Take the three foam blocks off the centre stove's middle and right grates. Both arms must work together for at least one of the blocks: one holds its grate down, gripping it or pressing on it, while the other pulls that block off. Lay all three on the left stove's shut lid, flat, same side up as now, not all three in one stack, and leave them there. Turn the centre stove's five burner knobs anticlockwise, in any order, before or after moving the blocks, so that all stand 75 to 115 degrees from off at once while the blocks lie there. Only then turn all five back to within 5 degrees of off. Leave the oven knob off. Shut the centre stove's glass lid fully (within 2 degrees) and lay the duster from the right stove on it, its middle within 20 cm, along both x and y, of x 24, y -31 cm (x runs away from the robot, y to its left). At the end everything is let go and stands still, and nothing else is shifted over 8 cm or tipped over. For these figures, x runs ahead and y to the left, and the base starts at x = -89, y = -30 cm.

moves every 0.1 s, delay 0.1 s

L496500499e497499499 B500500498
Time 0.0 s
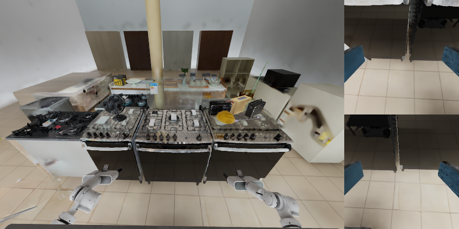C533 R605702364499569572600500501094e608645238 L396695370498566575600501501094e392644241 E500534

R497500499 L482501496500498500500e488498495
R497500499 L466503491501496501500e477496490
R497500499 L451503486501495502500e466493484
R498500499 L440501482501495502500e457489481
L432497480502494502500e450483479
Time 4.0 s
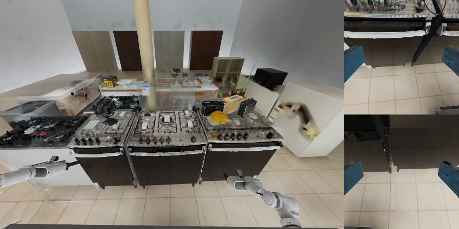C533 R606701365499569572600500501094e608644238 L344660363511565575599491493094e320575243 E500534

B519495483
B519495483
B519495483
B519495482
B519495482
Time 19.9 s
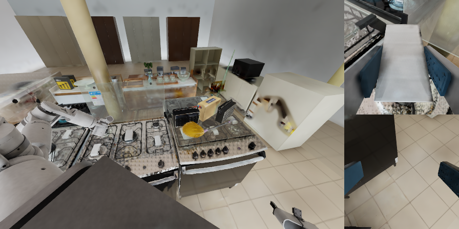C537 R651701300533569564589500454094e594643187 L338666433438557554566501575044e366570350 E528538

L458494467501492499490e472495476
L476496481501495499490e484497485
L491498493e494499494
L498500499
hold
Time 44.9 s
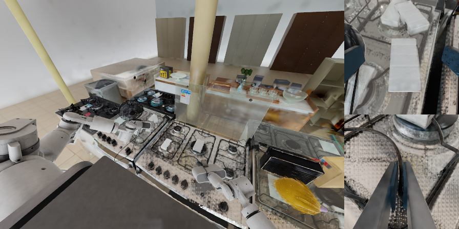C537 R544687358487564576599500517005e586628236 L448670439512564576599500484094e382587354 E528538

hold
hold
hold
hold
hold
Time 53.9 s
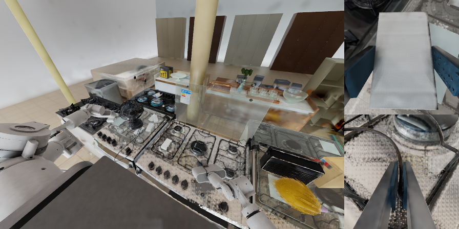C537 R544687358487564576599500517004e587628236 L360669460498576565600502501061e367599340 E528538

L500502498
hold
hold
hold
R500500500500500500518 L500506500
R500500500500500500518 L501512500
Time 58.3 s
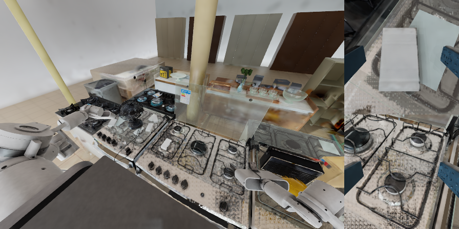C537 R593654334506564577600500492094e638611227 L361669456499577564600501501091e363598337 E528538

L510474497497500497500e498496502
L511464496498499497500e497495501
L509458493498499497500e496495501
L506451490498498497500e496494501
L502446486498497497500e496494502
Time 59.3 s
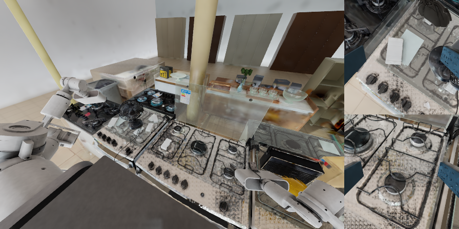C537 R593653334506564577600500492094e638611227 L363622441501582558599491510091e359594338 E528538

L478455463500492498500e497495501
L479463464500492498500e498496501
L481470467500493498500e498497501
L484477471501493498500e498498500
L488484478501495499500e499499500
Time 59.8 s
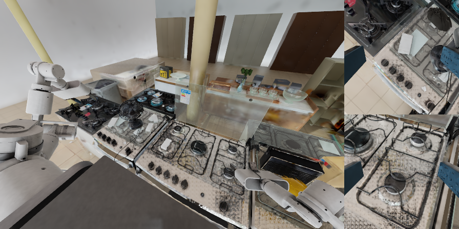C537 R593653334506564577600500492094e638611227 L352602423496582557596488524091e358591338 E528538

L493492487500497500500e499499500
L498497495e500499500
hold
hold
hold
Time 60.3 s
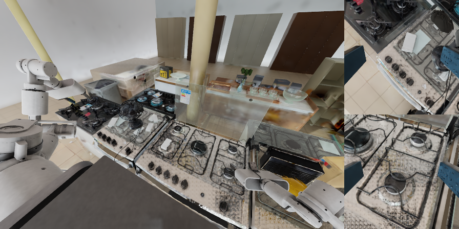C537 R593653334506564577600500492094e638611227 L350599418494582557595488528091e359592339 E528538

hold
L505504502499501500500e502501502
L522516507496503500500e509505506
L545533511493505500500e519511511
L567549512489507501500e529517514
L587562509486510502500e539521516
L605571500485512503500e548526515
L619578487485514504500e556530511
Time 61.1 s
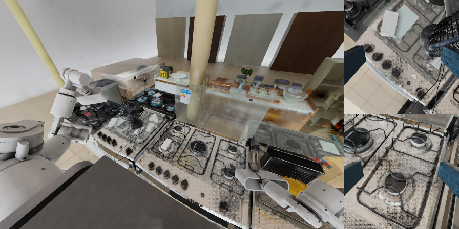C537 R593653334506564577600500492094e638611227 L382622422498590543598494518091e373599344 E528538

L629581471485516504500e563532506
L635579452486517504500e568532500
L636574434487518505500e572530492
L631565419489519504500e574527485
L623554406491519503500e573524477
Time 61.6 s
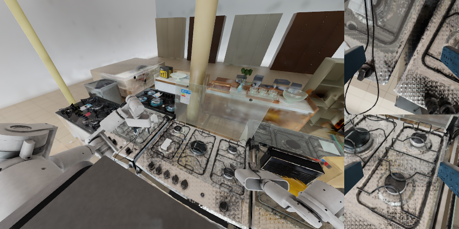C537 R593653334506564577600500492094e638611227 L450662398499598519599503489091e406615344 E528538

L612542398493518502500e570519471
L599529396495517501500e565514467
L583518400496516500500e557509466
L567510410497514499500e548505467
L552504425498511498500e538502471
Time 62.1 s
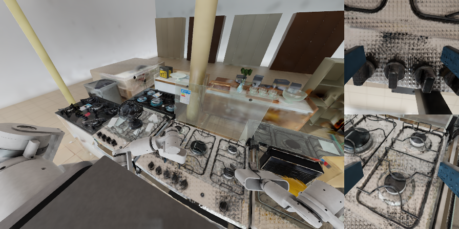C537 R593653334506564577600500492094e638611227 L502680347500600509592503460091e439623329 E528538

L536500444499508498500e527500478
L520499467500504499500e515500487
L507499487e506500495
L501500497
L500500500
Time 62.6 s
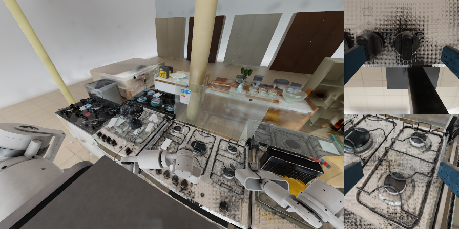C537 R593653334506564577600500492094e638611227 L515680326503600507587501451091e450623320 E528538

hold
hold
L501504500500501500460
L503508500500501500460
L503510499499500500460
L502510499499500500460
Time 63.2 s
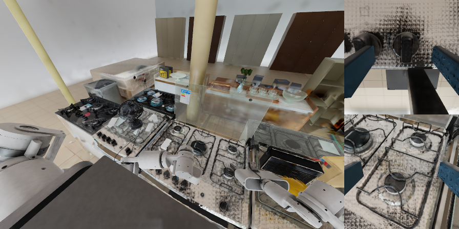C537 R593653334506564577600500492094e638611227 L516682326503600507587501451061e450624320 E528538

L502510500500500500471e497496508
L502511500500500500484e497495509
L501508501500500500482
L501505500500500500484
L501502500499478498492
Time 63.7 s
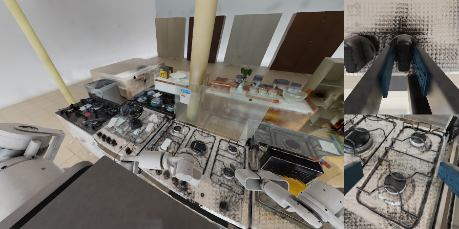C537 R593653334506564577600500492094e638611227 L517687326504600507587500451019e449623322 E528538

L500500500498455497500
L499500499498449497500e502506487
L500500499498450497500e501505489
L500500500498450496500
L499500500498450496500
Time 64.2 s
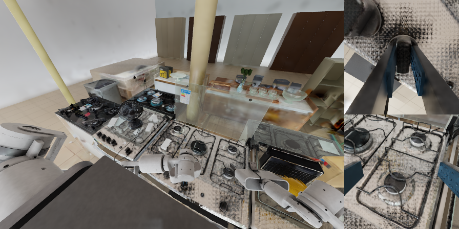C537 R593653334506564577600500492094e638611227 L517687326504600507595495531016e450626316 E528538

L500500499498450497500
L500500499498449497500e505503487
L500498499499472498515e501500498
L500497500500495500515
L500492500500506500508
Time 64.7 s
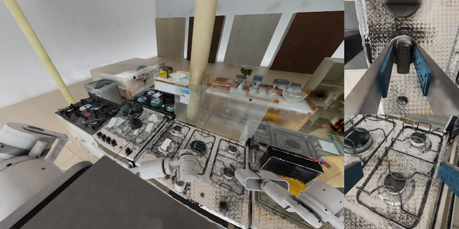C537 R593653334506564577600500492094e638611227 L516687325503600507548493587026e451628309 E528538

L500487499500511500500
L500486499501512501500
L494492502501513501500
L489498506501515501500e487496523
L492500505500509501500e489495523
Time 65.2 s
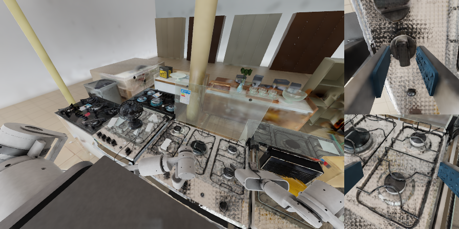C537 R593653334506564577600500492094e638611227 L515682326503600507565493575030e451627312 E528538

L492500506500509501500
L489500506501514501500
L492500504501509501500
L492500504500509501500
L489500506500513501500e487495518
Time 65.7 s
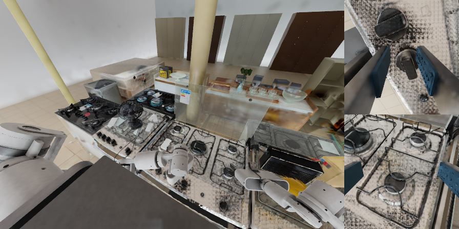C537 R593653334506564577600500492094e638611227 L510683329503600507579493561030e445626320 E528538

L492500505500508501500e490495516
L492500505501509501500
L490500505501514501500
L492500504500509500500
L492500505500509500500
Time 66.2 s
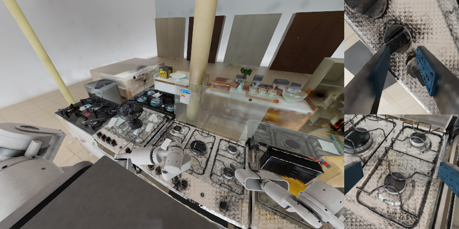C537 R593653334506564577600500492094e638611227 L506683331503600507590494544030e440625326 E528538

L490500506501513501500
L492500504500509501500
L497500502501526502500
L500500500502547503500
L500499501502553504500
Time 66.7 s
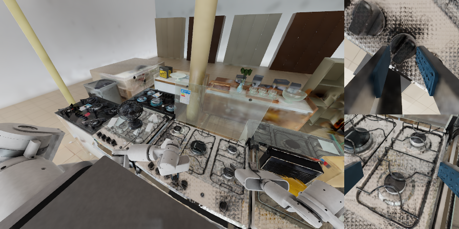C537 R593653334506564577600500492094e638611227 L503683333503600507600496507030e436623331 E528538

L500499501502553504500
L500504502501529502495
L500509502501506500495
L500511501
L500510501
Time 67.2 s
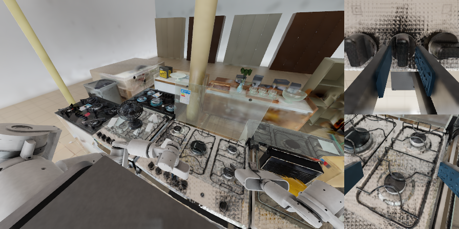C537 R593653334506564577600500492094e638611227 L504684333504600507587500451027e435617338 E528538

L500507501500500500486
L500504500500500500486
L500502500499478499493
L500501500498456497500
L500501499498450497500
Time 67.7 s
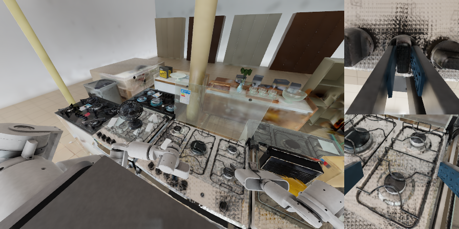C537 R593653334506564577600500492094e638611227 L503687333504600507596498473015e435620335 E528538

L500500499498449497500
L499500499498449496500
L500500500498450496500
L500500500498450496500
L500500499498450496500e509515468
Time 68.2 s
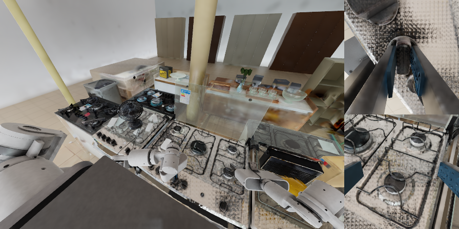C537 R593653334506564577600500492094e638611227 L503687333503600507576493565015e436628324 E528538

L500499499499472498515e508510476
L500497499499494500515
L500491499500503500508
L500487499500507500500
L500486499500509501500
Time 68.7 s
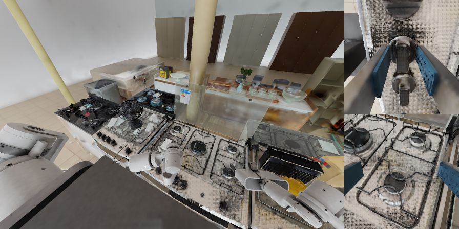C537 R593653334506564577600500492094e638611227 L502685333503600507551493586030e439631317 E528538

L500486500501508501500
L500489500501506500500
L500495500
hold
hold
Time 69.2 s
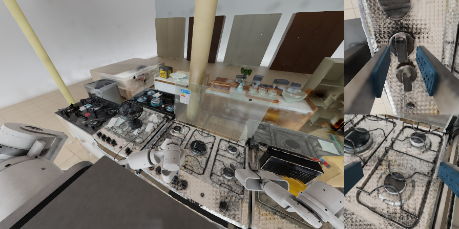C537 R593653334506564577600500492094e638611227 L503680332504600507560492580030e440629319 E528538

hold
L494500502500507501500
L489501505500514501500
L490501506500512501500
L490501506501511501500
L488501506501514501500
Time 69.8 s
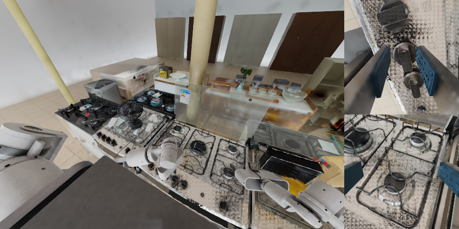C537 R593653334506564577600500492094e638611227 L499681334503600507572493569030e436629322 E528538

L489502506500512502500
L490502506500512502500
L489501506501514501500
L490501505501512501500
L490501505500512501500
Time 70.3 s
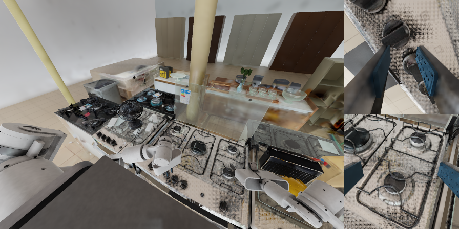C537 R593653334506564577600500492094e638611227 L493681337502600507587495549030e430628327 E528538

L488501507500514501500
L489501506501512501500
L495501503501529502500
L499500501502548503500
L500499501502553504500
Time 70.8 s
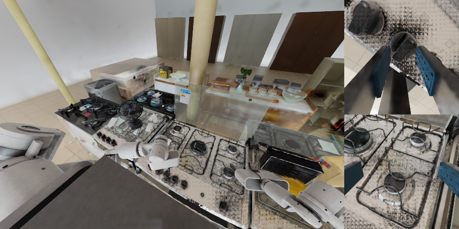C537 R593653334506564577600500492094e638611227 L489682340502600507600497507030e425625332 E528538

L500500501502553504500e497486516
L500506502501529502495e497497504
L500512501500505500495
L500513500
L500509500500500500487
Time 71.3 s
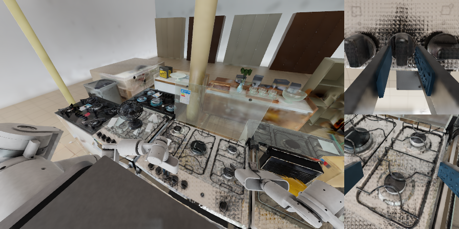C537 R593653334506564577600500492094e638611227 L490684340503600507588500452027e423621337 E528538

L500506500500500501487
L500503501500478499493
L500500500499455497500
L500500499498449496500
L500500499498450496500
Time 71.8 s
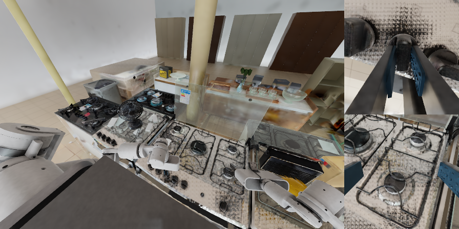C537 R593653334506564577600500492094e638611227 L490687340503600507600498494016e423625332 E528538

L500500499498450497500e510518471
L500500499498449497500e512517469
L500501499498449496500
L500500499498450496500
L500498499499472498515
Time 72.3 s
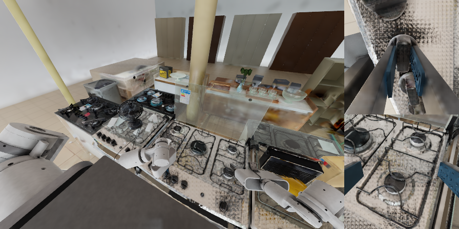C537 R593653334506564577600500492094e638611227 L489687340502600507561493579016e428633319 E528538

L501497499500494499515
L500492499500505500508
L499487499500511501500
L500486500500512501500
L495492503501513501500
